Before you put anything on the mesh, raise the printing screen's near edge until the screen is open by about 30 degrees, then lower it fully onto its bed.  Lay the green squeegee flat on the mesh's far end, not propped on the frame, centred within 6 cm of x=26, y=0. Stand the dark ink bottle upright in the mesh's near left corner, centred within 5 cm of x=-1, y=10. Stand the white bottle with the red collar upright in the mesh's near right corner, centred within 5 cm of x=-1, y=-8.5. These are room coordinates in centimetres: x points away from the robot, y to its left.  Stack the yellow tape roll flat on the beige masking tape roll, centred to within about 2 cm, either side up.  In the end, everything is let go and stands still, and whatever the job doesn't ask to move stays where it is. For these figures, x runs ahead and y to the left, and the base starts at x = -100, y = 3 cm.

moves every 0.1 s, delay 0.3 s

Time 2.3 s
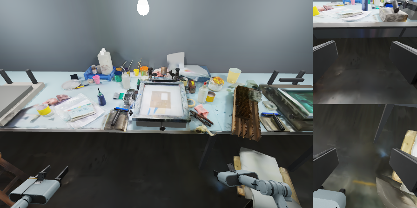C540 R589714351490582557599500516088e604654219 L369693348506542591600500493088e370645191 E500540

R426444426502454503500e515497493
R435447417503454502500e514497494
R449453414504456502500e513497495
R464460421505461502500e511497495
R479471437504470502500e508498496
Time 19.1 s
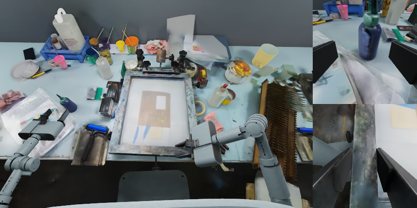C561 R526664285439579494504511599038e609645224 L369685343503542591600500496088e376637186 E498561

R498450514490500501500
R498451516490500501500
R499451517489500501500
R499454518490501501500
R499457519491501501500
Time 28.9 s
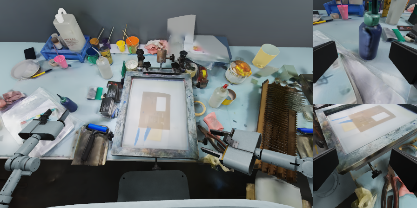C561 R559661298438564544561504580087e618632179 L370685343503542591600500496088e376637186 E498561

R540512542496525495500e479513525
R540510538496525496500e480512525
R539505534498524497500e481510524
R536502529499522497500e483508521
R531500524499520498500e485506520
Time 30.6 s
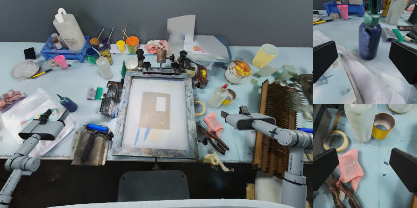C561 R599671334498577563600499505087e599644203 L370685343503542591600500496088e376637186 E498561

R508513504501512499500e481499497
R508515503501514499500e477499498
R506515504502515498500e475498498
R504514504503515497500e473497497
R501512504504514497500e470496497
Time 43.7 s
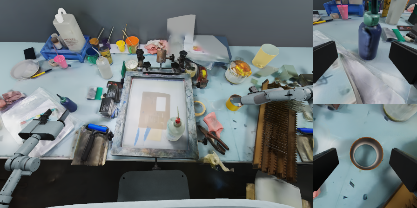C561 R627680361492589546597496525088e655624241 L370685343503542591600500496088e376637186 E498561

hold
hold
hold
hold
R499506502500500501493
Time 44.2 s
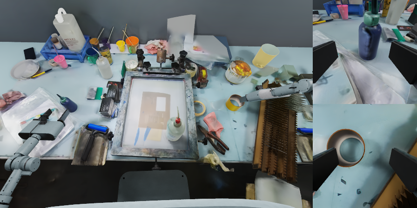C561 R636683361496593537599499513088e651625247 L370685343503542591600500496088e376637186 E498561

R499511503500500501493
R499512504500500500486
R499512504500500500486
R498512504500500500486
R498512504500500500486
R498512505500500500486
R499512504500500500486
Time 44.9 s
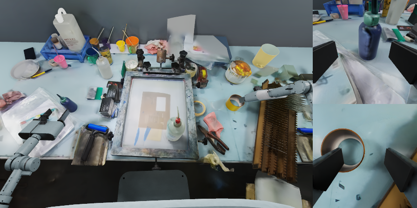C561 R636688363495593538599500512067e649626248 L370685343503542591600500496088e376637186 E498561

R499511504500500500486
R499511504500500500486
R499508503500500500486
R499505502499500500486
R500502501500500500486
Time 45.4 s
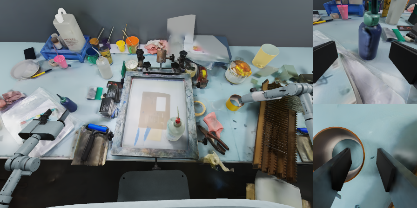C561 R636694366496593538599500512039e647628249 L370685343503542591600500496088e376637186 E498561

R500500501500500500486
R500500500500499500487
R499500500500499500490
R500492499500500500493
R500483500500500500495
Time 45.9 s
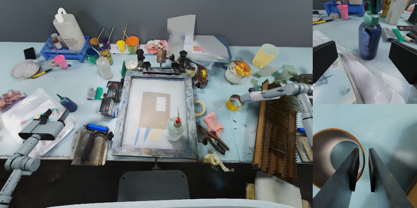C561 R635696367496592538599500512012e646628250 L370685343503542591600500496088e376637186 E498561

R488476498500500500495
R476471497500500500495
R464469496
R457470494
R454470494
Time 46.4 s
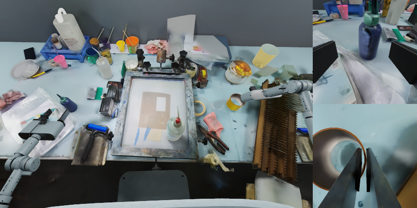C561 R632689365496593537599500512006e647627251 L370685343503542591600500496088e376637186 E498561

R454470494
R454470494
R454470494
R454469494
R453469494
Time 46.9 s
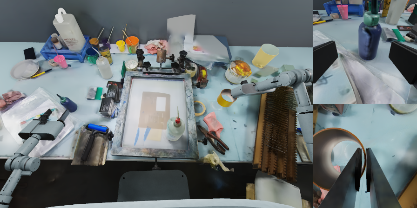C561 R610673362496593537599500512006e641629256 L370685343503542591600500496088e376637186 E498561

R456472495
R459473495
R469479496
R477485498
R488493499
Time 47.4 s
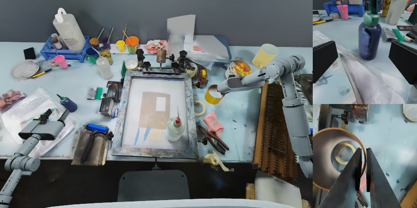C561 R589660359496593537599500512006e631630265 L370685343503542591600500496088e376637186 E498561

R496498500e494502500
Re496503498
hold
hold
hold
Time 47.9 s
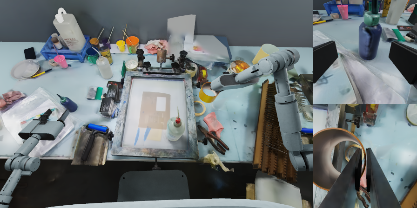C561 R579653358496593537599500512006e625630270 L370685343503542591600500496088e376637186 E498561

R500505500
R499510500
R499512500
R499512500
R500513500
R499513500
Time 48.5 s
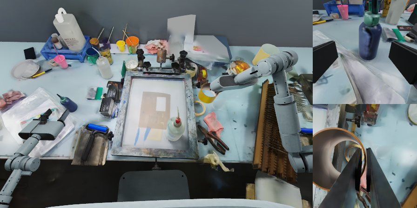C561 R579655358495593537599500512006e624631269 L370685343503542591600500496088e376637186 E498561

R499513500e495506492
R499513500e495506491
R498514499
R499512500
R499512499
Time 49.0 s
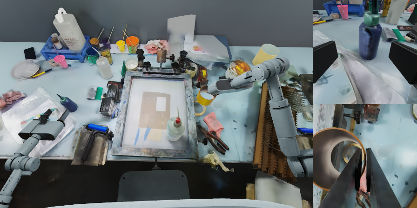C561 R578662358496593537599500513006e623633265 L370685343503542591600500496088e376637186 E498561

R499512500
R499513500
R499513500
R499513499
R499512500
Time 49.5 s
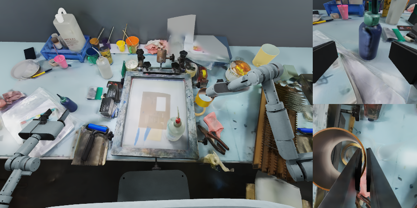C561 R578668359495593538599500512006e623634263 L370685343503542591600500496088e376637186 E498561

R499512500
R499513500
R499513500
R500513500
R500512500
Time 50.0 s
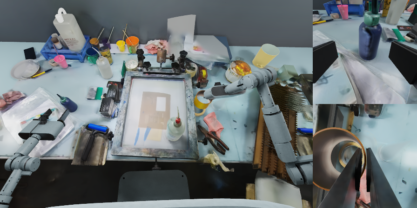C561 R578674359495593538599500512006e622635260 L370685343503542591600500496088e376637186 E498561

R499512499
R499512500
R499513500
R499513500
R499513499
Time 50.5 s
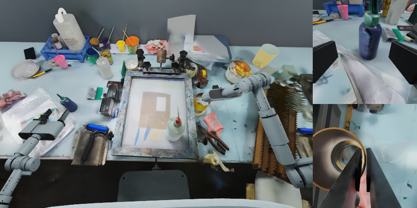C561 R578681359495593537599500512006e622637258 L370685343503542591600500496088e376637186 E498561

R500512499
R500511499
R500509499
R500506500
R500503500500500500528
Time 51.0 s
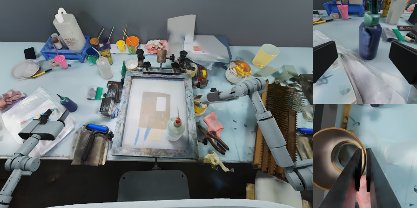C561 R577687359495593537599500512006e621637256 L370685343503542591600500496088e376637186 E498561

R499502500500500500528
R500501500500500500516
R500501500
R500493497
R501486493
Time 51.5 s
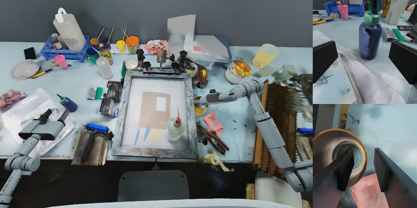C561 R577689359495593537599500512033e621638255 L370685343503542591600500496088e376637186 E498561

R505474489501500500505
R510465485500500500505
R522462484500500500516
R532462483501500500515
R537463482501500500519
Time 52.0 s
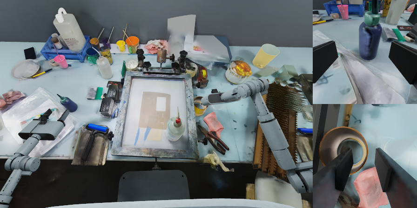C561 R578682355495593537599500513037e624637254 L370685343503542591600500496088e376637186 E498561

R537463481500500500515
R535465482500501500518
R533467484501501500513
R525476488500500500510
R518483492500500499506
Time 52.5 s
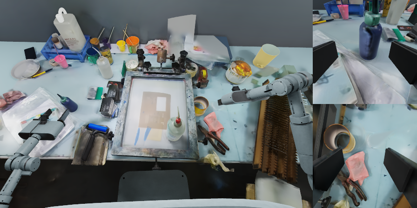C561 R594662345495593537599500513073e636633251 L370685343503542591600500496088e376637186 E498561

R509491496
R503497499
hold
hold
L503502504
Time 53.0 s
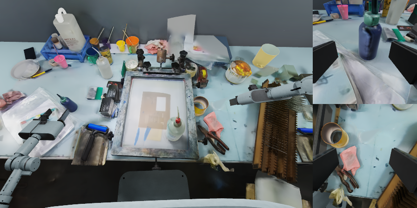C561 R603653340496593537599500512087e644630249 L370685343503542591600500496088e376637186 E498561

L506505508
L507506510
L506505511501501499500
L506505511
L505506510
L504505511500500500495
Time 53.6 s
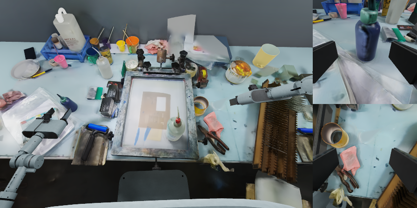C561 R603653340496593537599500512087e644630249 L372687346504542591600499496088e378638189 E498561

L503505512500500500495
L502505512
L502505512
L501505512500500500495
L501505512500500500495
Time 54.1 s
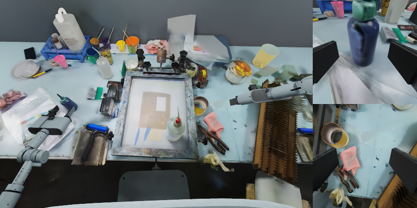C561 R603653340496593537599500512087e644630249 L374690352505542591600499496084e379640194 E498561

L501504513500500500492
L501504513500500500493
L500504511500500500494
L500504509
L500503507500500500489
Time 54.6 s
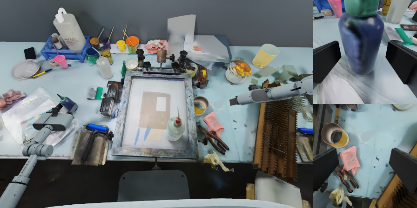C561 R603653340496593537599500512087e644630249 L374693358504542591600499496076e380642201 E498561

L500502504500500500489
L500500502500500500489
L500500501500500500489
L500499500501500500489
L500500500500500500489
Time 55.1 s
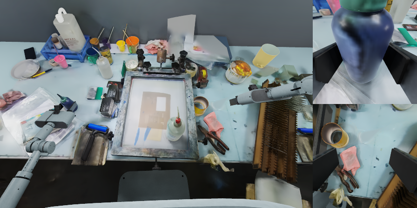C561 R603653340496593537599500512087e644630249 L374694361504542591600499496061e380642204 E498561

L500494500500500500489
L500486500500500500489
L504476502500502500495
L509468505501504500495
L516462509501507500495
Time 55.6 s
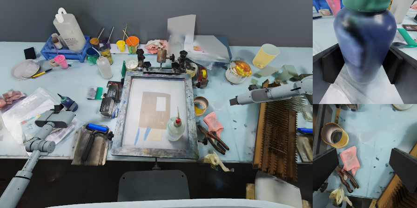C561 R603653340496593537599500512087e644630249 L375693362505542590600499495053e379642205 E498561

L521459512500510500505
L524458513501511501500
L523457514501511501500
L522462512500511500500
L519464511501510500500
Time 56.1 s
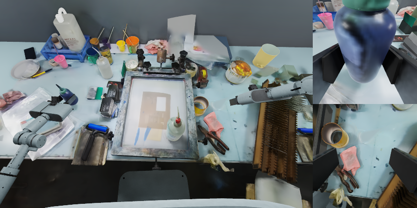C561 R603653340496593537599500512087e644630249 L382676365515542589599499484053e368639207 E498561

L514473508501507500500
L510481507500505500500
L505491504
L501496502
hold
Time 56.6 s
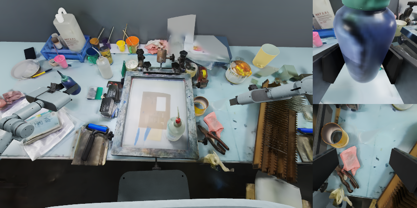C561 R603653340496593537599500512087e644630249 L393659370530542586595499467053e351631217 E498561

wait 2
L509499499501502500500e501501501
L536498495501509501500e499499507
L568498488500518501500e494496517
L594497477500525501500e490493525
L608496462500530501500e488489530
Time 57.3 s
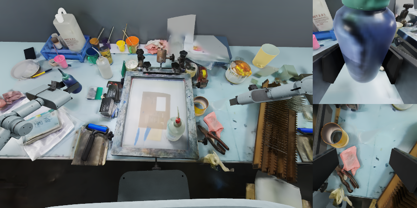C561 R603653340496593537599500512087e644630249 L397657370534542584593499463053e348629220 E498561

L612497444500533501500e487487532
L605499428500534500500e487486531
L591499419500533500500e488485529
L572500416499530500500e490485527
L553500422499525499500e491486522
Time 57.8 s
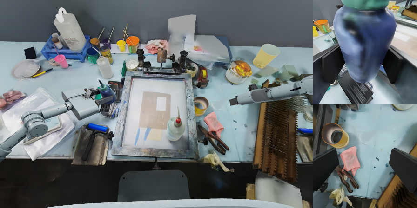C561 R603653340496593537599500512087e644630249 L449656350570543557563501422053e344625233 E498561

L535500439499519499500e493489516
L518500463500511500500e496493510
L506500487500504500500e498497504
L501500497
hold
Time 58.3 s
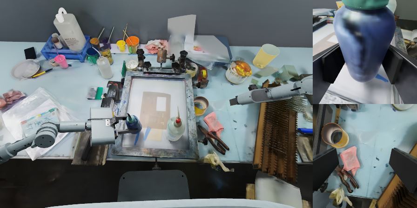C561 R603653340496593537599500512087e644630249 L480657311589542519521499402053e340619244 E498561

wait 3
L500505501
L500510500
L500512500
L500512500e506508492
L500512500e507510490
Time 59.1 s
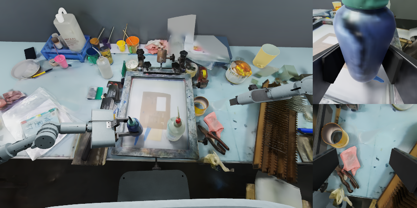C561 R603653340496593537599500512087e644630249 L480658310589542518520500402053e339618245 E498561

L500512500
L500512499
L500512500
L500511500
L500511500e505507493
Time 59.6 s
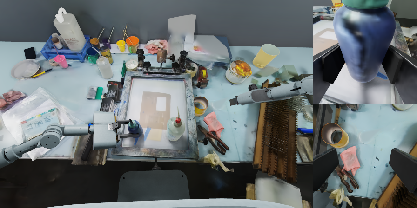C561 R603653340496593537599500512087e644630249 L480664310589542517519500402053e341621242 E498561

L500509499e506507492
L500506499
L500503500500500500535
L500502500500500500535
L500501500500500500521
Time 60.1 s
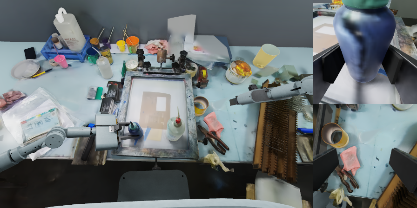C561 R603653340496593537599500512087e644630249 L480669310589542517519499402053e343623240 E498561

hold
L495497499
L489493498
L479485495
L471480493
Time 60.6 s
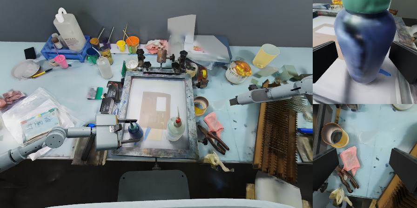C561 R603653340496593537599500512087e644630249 L480669310589542517519499402088e343622240 E498561

L471473505500500502500
L474467516
L485464530500500503500
L495466539500500505500
L500466541501500505500
